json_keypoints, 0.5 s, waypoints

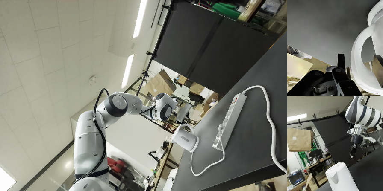R 748 264 154, 32 56 -76, -81 58 8, 40. Camera -46 -571 345, 68 71 17, 46 -23 -86
{"arm": {"points": [708.7, 197.2, 245.7, 771.7, 247.2, 151.8, 723.5, 281.7, 156.6]}}

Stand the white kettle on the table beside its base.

{"arm": {"points": [714.6, 234.0, 232.7, 780.6, 291.2, 145.1, 731.5, 325.2, 150.9]}}
